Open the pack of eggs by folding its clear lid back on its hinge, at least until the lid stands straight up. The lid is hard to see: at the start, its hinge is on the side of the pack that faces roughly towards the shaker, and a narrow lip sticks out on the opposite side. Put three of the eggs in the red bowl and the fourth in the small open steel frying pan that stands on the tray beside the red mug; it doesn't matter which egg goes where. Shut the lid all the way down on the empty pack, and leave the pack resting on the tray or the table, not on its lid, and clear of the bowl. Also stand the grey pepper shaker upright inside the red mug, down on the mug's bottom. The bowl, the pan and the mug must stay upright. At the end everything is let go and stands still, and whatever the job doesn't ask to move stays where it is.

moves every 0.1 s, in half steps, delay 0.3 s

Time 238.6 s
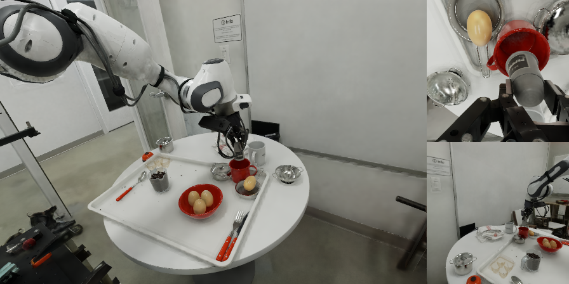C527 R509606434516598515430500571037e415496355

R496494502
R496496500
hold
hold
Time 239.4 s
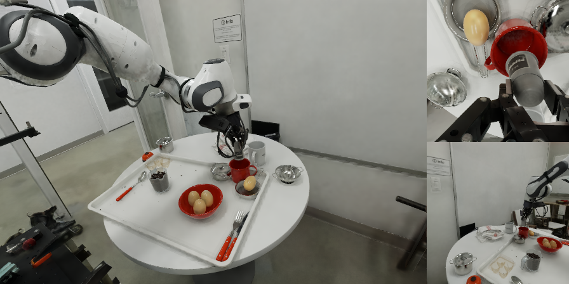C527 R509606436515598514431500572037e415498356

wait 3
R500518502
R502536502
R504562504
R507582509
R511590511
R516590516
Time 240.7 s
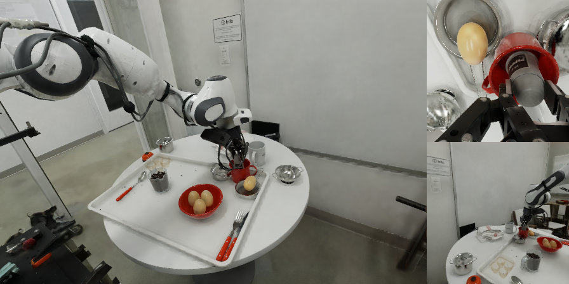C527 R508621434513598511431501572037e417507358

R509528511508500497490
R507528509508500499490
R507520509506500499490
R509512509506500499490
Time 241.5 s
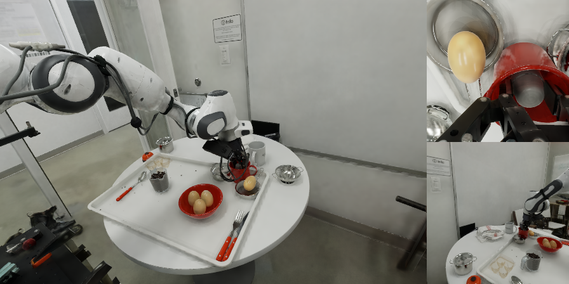C527 R508631434514598511431502572037e418515359

R507500507506500499490
R506502505
hold
hold
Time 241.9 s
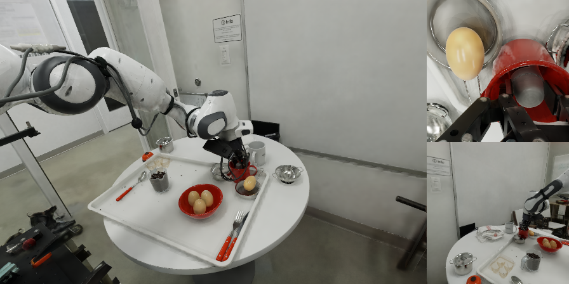C527 R509631435514598513431501572037e418515359

hold
hold
hold
hold
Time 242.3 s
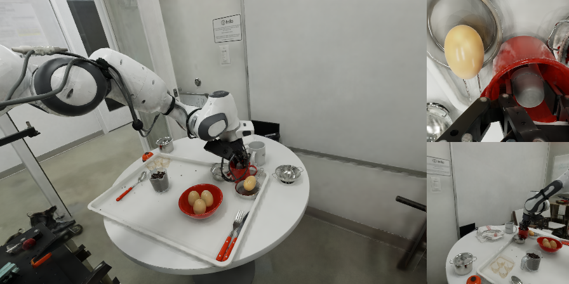C527 R509631435515598514432499573037e419516358

hold
R500500498498500500514
R500500498498500500507
R500500498498500500507
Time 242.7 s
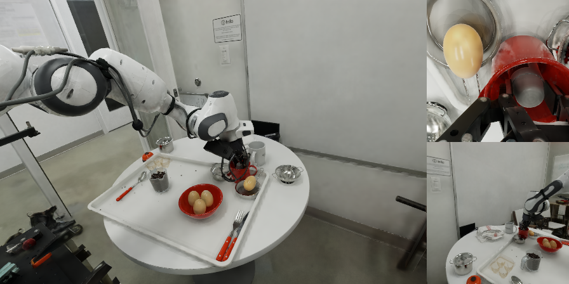C527 R509631436515598515431499572037e419516358

hold
hold
hold
R498488496
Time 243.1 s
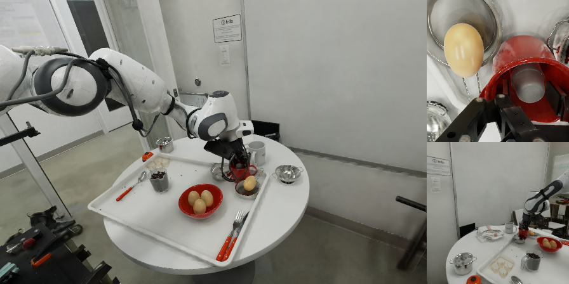C527 R509631436515598514431500572043e419515358

R496476496
R495462493
R493450491
R489440489
R486438482
R480424478496502504518
R476412475496502504519
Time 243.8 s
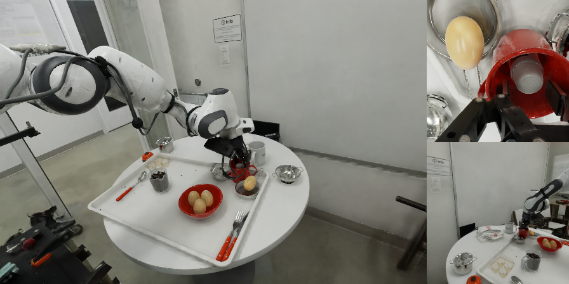C527 R511628437516598515430500572043e419514358

R474398475495502506532
R473390473495502506523
R473406473493502505521
R471424471493502505512
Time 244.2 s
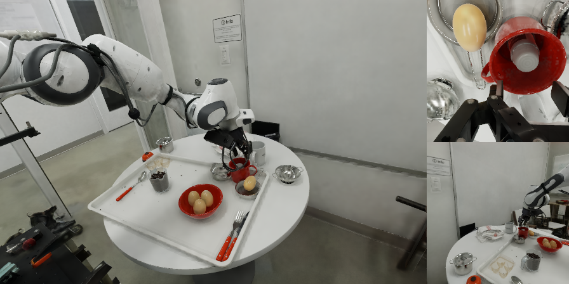C527 R512619438517597517430500572060e418509357

R471454471493502505505
R471478471495502506500
R473492473496502504500
R475496473496502504500
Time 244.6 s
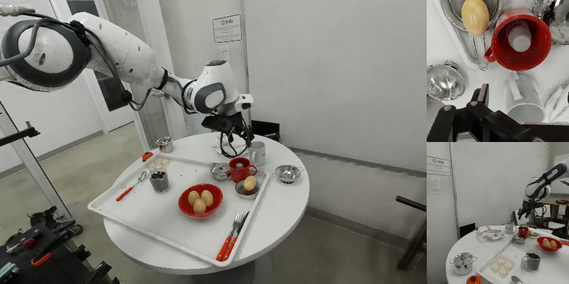C527 R512606438517597517430500572085e416501356

R478494478496502504500
R480490480
R482490482
R482498482
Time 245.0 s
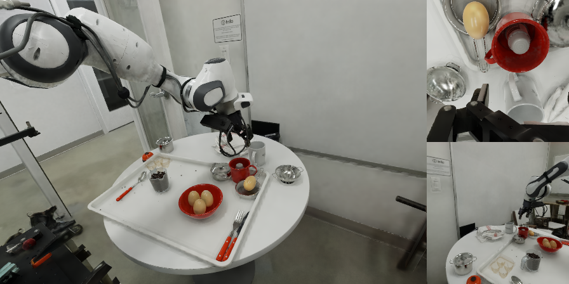C527 R511605437516597516430500572085e416498356

R484506482
R489512487
R495512493
R500508500
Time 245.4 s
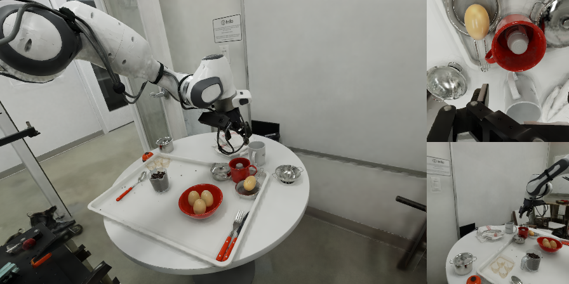C527 R509602436516598515430500572085e415495355

R504504504
R506500505
R506500505
R506500505
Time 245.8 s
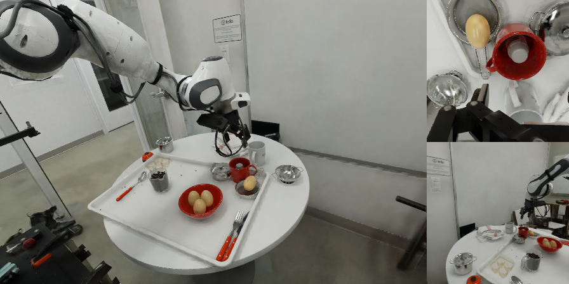C527 R508604434514598514431500572085e414494355

R506500505
R506500505
R506500505
R506500505
R506502505
R504502504
R504504502
R502506502
R502506502
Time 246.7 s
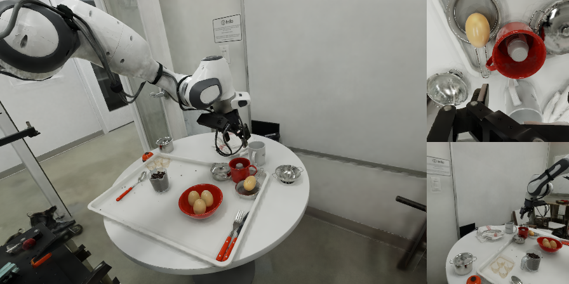C527 R508603434515598514431500572085e414494355

R502506502
hold
hold
hold
hold
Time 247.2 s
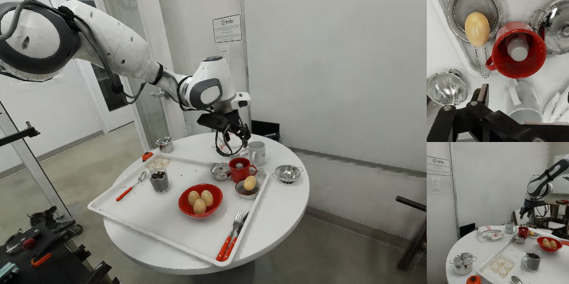C527 R508604435515598514431500572085e414495355

hold
hold
hold
hold
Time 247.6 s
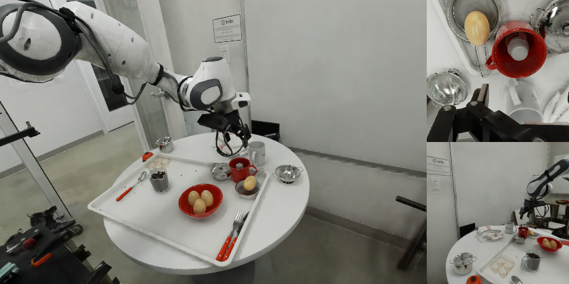C527 R509604435515598514431500572085e414495355

hold
hold
hold
hold
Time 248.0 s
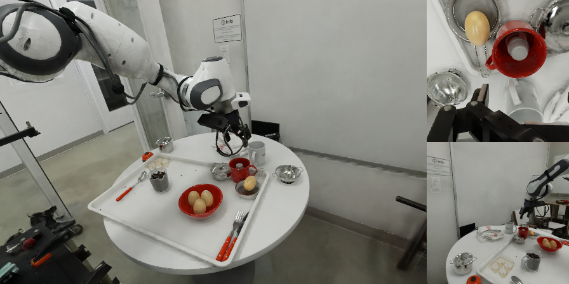C527 R508604435515598514431500572085e414495355

hold
hold
hold
hold
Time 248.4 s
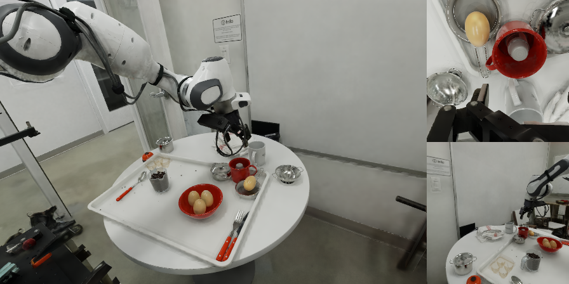C527 R508604435515598514431500572085e414495355

done
